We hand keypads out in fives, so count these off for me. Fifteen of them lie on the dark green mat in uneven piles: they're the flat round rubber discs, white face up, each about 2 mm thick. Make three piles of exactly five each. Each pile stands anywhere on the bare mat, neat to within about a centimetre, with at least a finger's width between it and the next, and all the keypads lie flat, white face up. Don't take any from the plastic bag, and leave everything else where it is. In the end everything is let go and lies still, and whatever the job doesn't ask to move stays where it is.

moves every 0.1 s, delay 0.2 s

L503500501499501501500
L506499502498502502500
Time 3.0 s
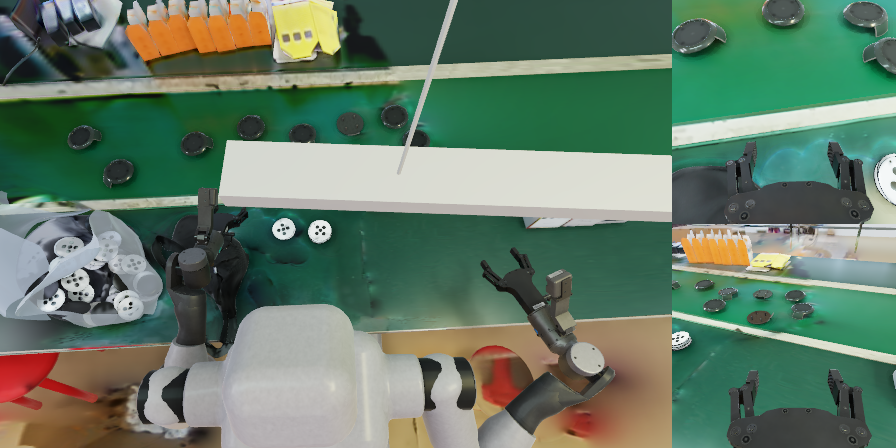C569 R596726316462525589592501539072e569734203 L427761360508559580600499490072e414752234

L513497505496505503500
L518497507494508505500
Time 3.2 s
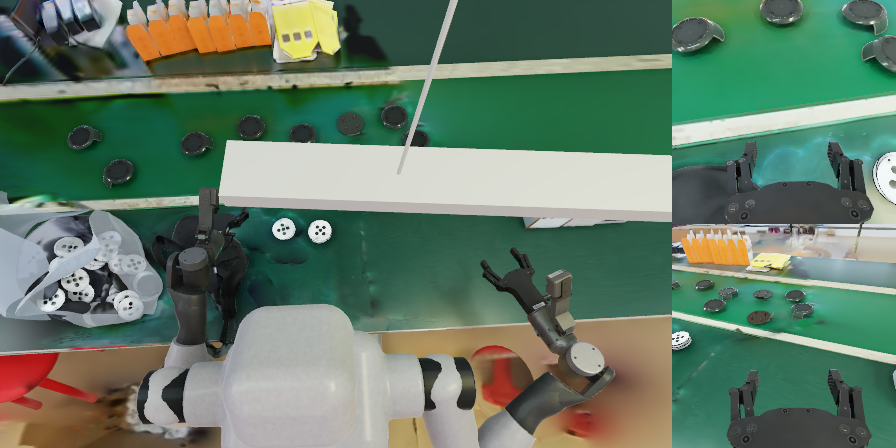C569 R596726316462525589592501539072e569734203 L429762360509561579599500489072e414752235

L525495508492511506500e443476547
L525495508491512509500
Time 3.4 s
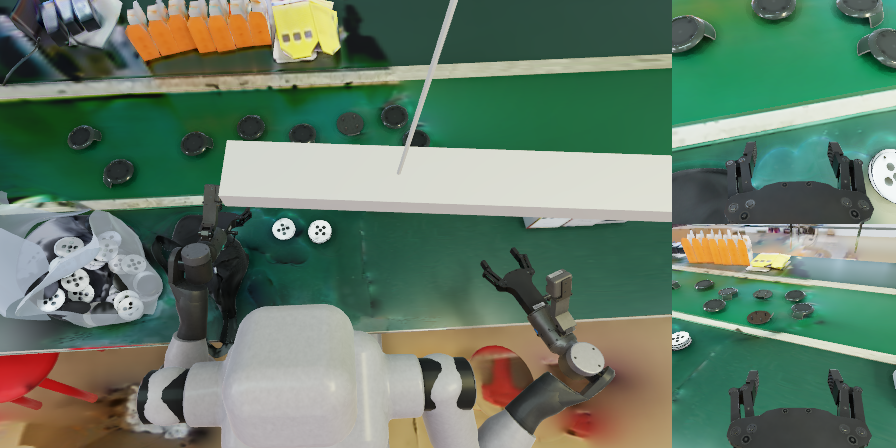C569 R596726316462525589592501539072e569734203 L433762361512565575599501484072e409751241

L528497506489513511500e439452567
L529497506488514513500e453447571
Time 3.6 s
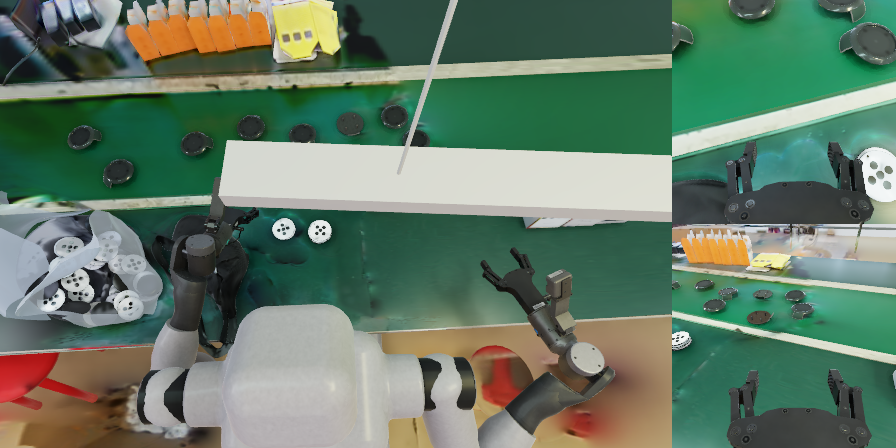C569 R596726316462525589592501539072e569734203 L438761362516569571597502477072e399746249

L528498504488515513500e468445570
L526496504490514513500e483447564
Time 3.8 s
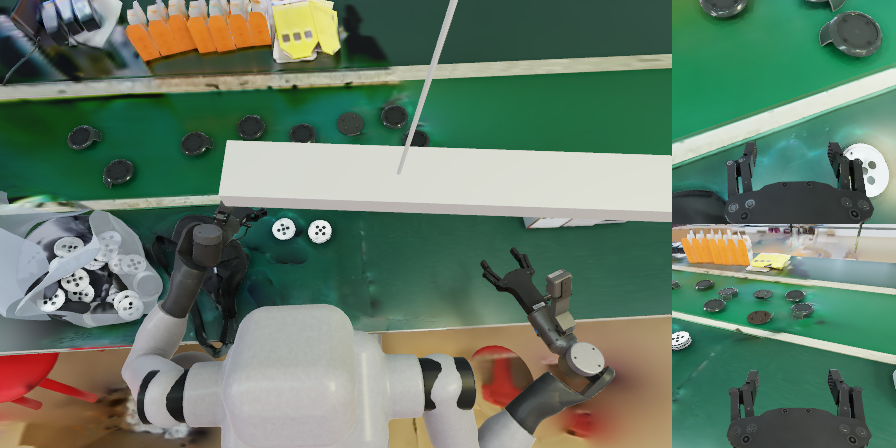C569 R596726316462525589592501539072e569734203 L445761362518576563594505467072e390737261

L525495503492513511500
L528496501491513510500
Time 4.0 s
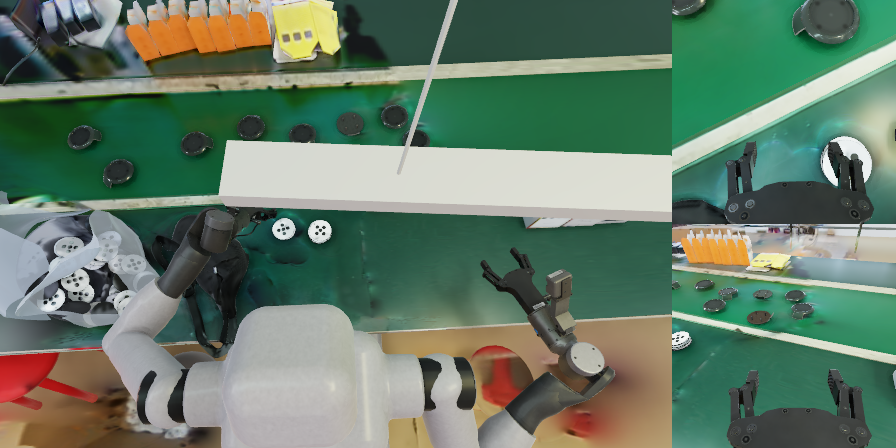C569 R596726316462525589592501539072e569734203 L451762362518583553590508457072e386728273

L529498498491512509500e509452548
L528497498492512509500
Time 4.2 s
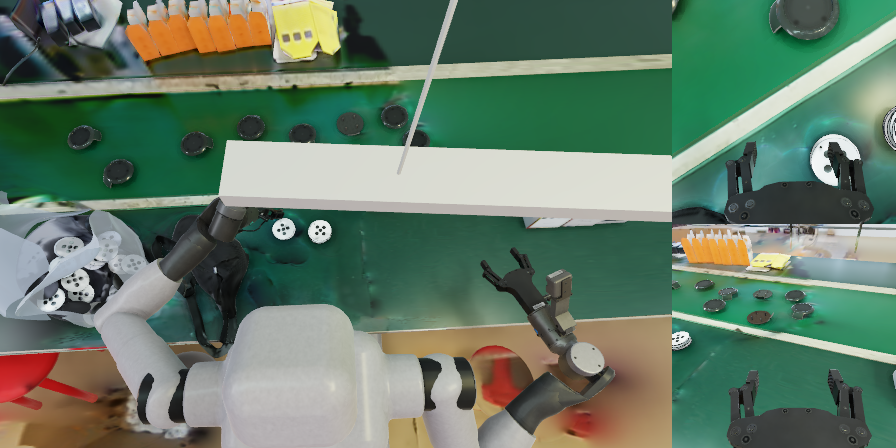C569 R596726316462525589592501539072e569734203 L458762361518588545585509448072e386719283

L527499495491513509500
L529500493491513509500e525445538
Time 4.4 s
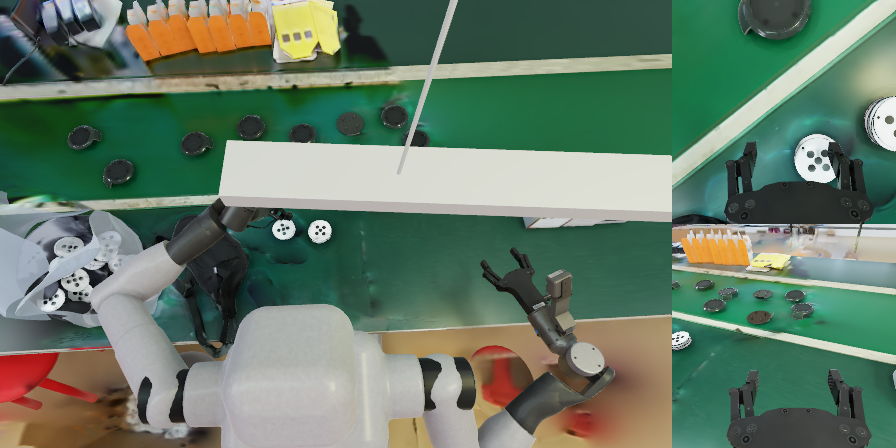C569 R596726316462525589592501539072e569734203 L463762361517591537579510440072e388710292

L527500492491512510500
L527500491491512510500
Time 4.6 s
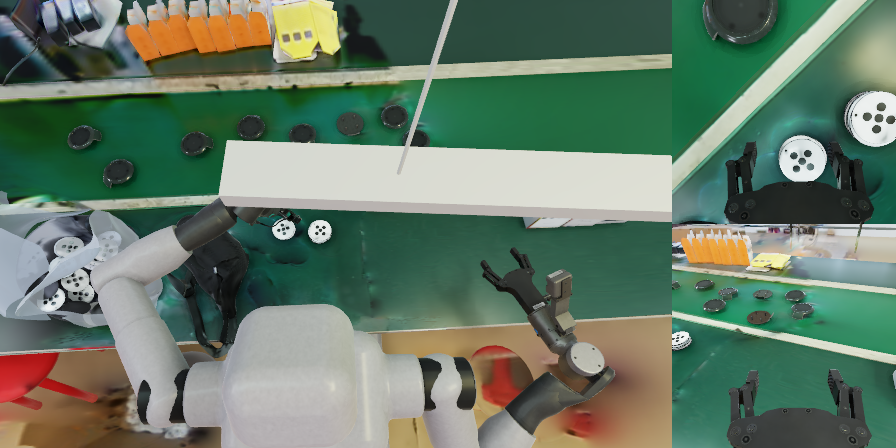C569 R596726316462525589592501539072e569734203 L469763359516594530574508434072e391703297

L527502488491513509500
L525502488492513509500
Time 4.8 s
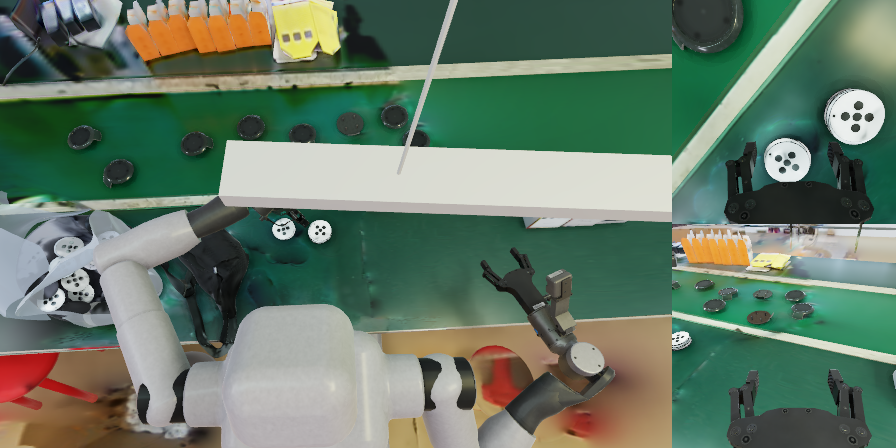C569 R596726316462525589592501539072e569734203 L477764355512598519566506425072e399690306

L522503489493511509500
L521503489493510509500e553458507
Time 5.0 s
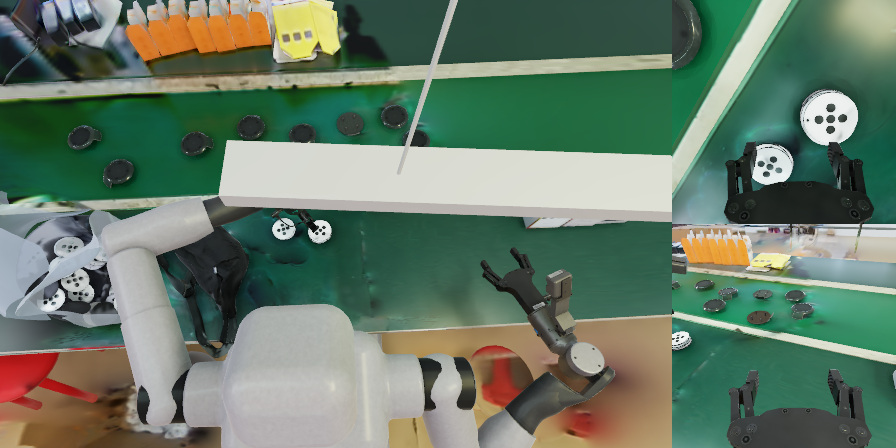C569 R596726316462525589592501539072e569734203 L483764352509599510558503419072e408681310

L515504492495508507500e543471503
L510504497497506505500
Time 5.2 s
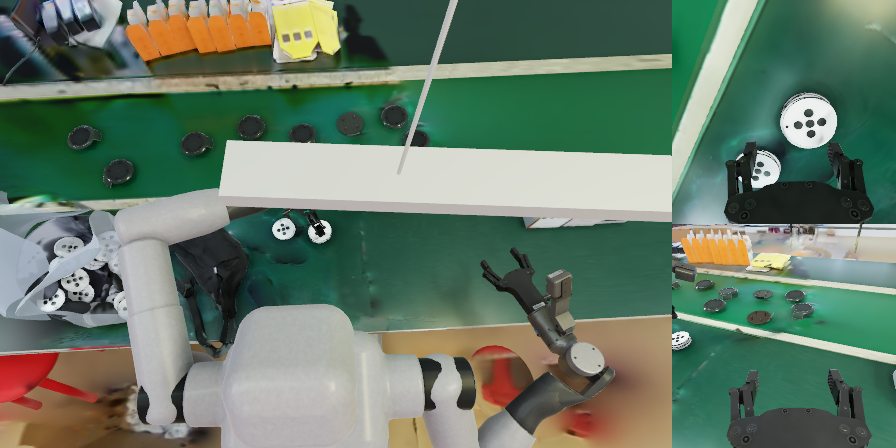C569 R596726316462525589592501539072e569734203 L488766348504600503552500415072e418673312

L504508499499502502500
L501510500
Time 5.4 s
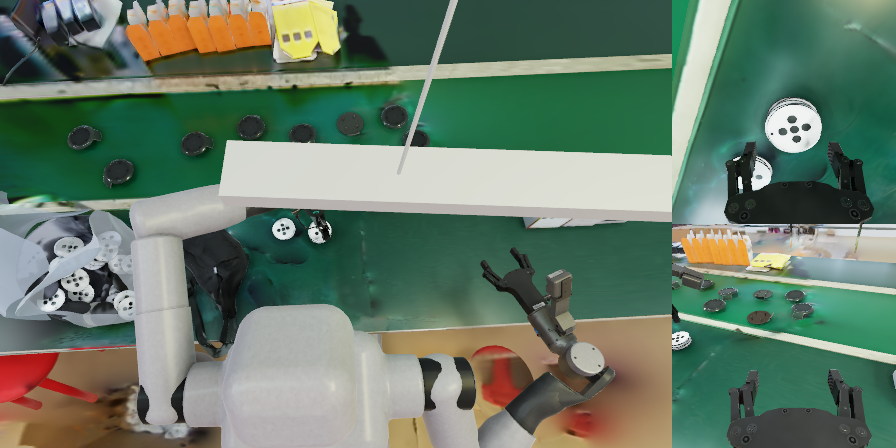C569 R596726316462525589592501539072e569734203 L490766348501600500548500412072e424670313

L499507500e508492499
L499503499e508490498
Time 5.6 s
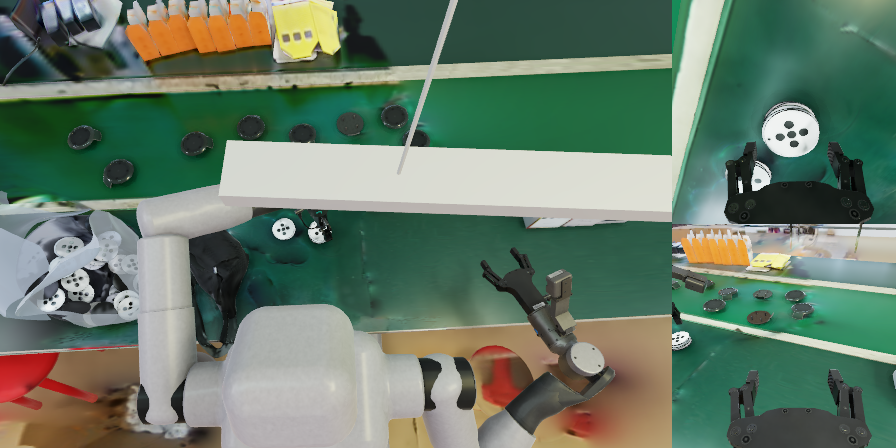C569 R596726316462525589592501539072e569734203 L490768348501600501548500412072e426670313

L498498502
hold
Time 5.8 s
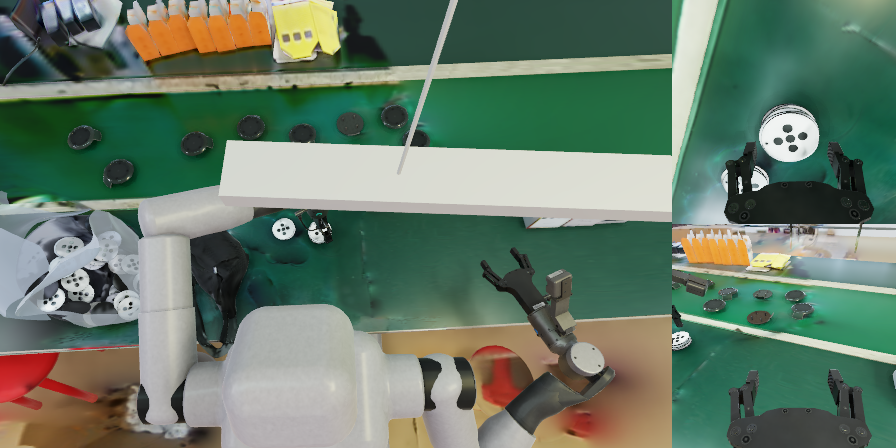C569 R596726316462525589592501539072e569734203 L490769347501600500548500412072e427669313

hold
hold
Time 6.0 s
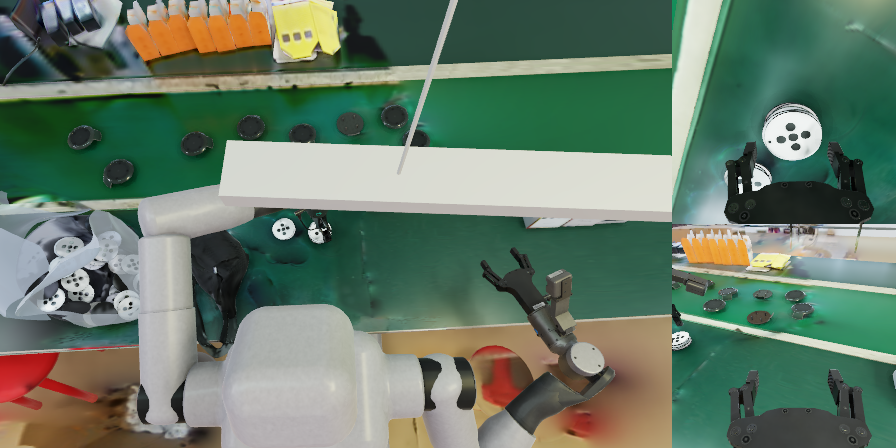C569 R596726316462525589592501539072e569734203 L490769348500600501548500412072e427668313

L501505500
L501509500
L500511499e510497499
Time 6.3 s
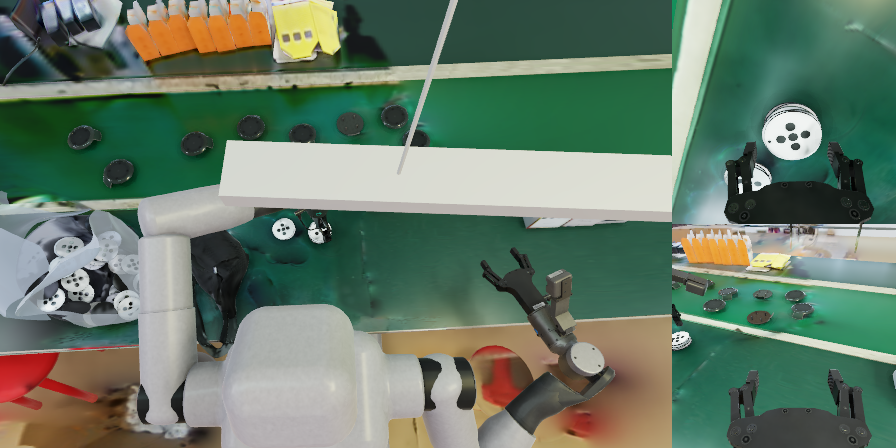C569 R596726316462525589592501539072e569734203 L490769348501600501548500412072e428668313

L500508500e511492498
L498505502
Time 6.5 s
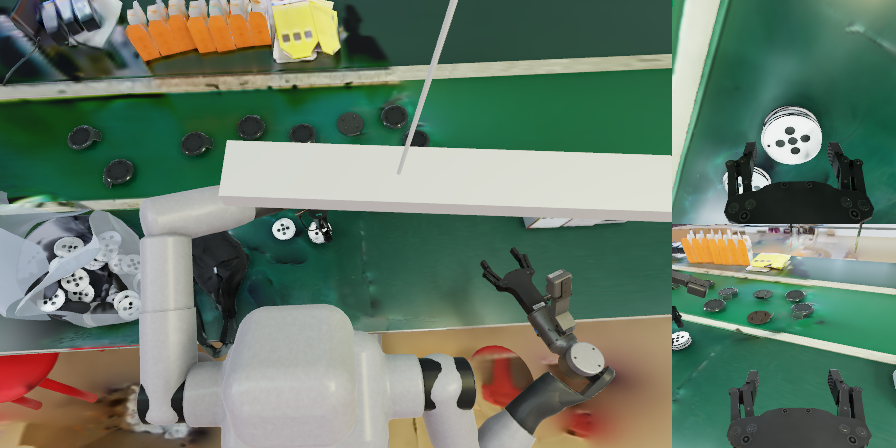C569 R596726316462525589592501539072e569734203 L491772347501600500548499412072e429667313

L499505502
L500507501
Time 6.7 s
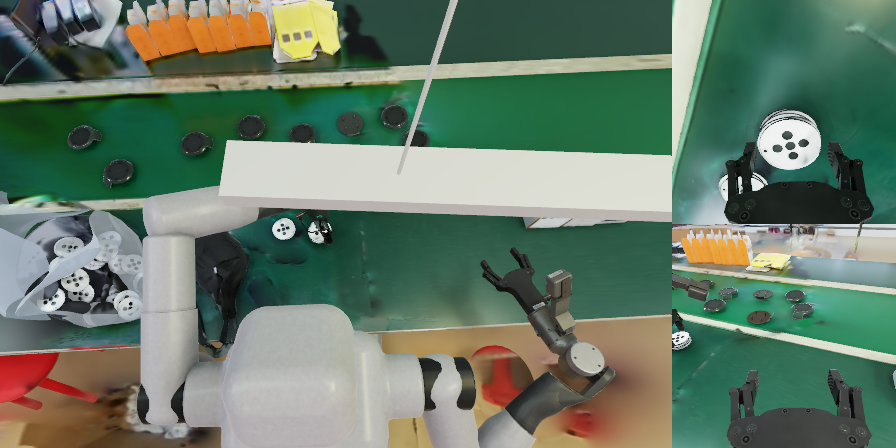C569 R596726316462525589592501539072e569734203 L490772347501600500548500412072e430667313

L500509500
L499506500e506499500
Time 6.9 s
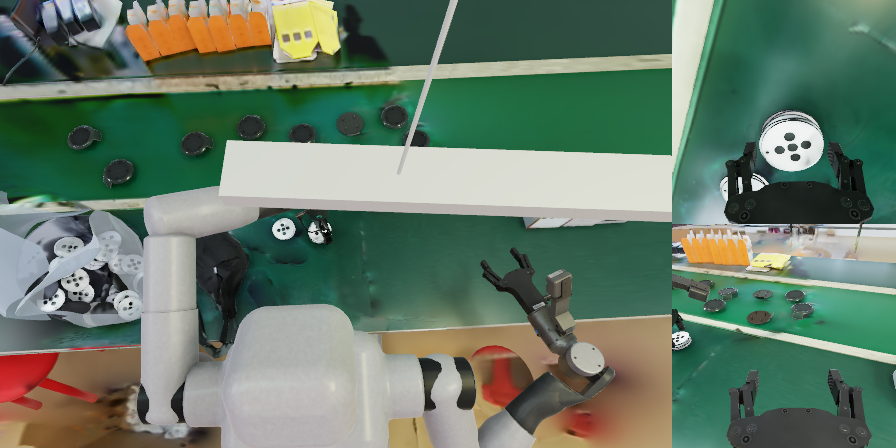C569 R596726316462525589592501539072e569734203 L491773347501600501548500412072e431667313

L499503501e506497499
L499500502
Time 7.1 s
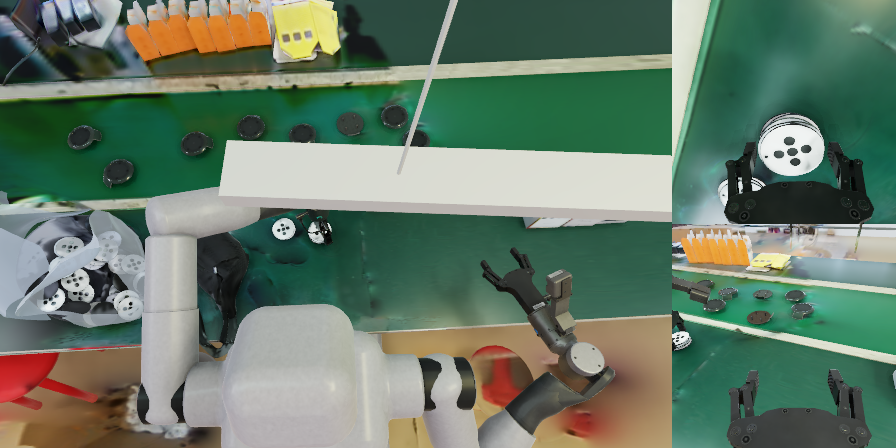C569 R596726316462525589592501539072e569734203 L491775347501600500548500412072e431667313

hold
hold
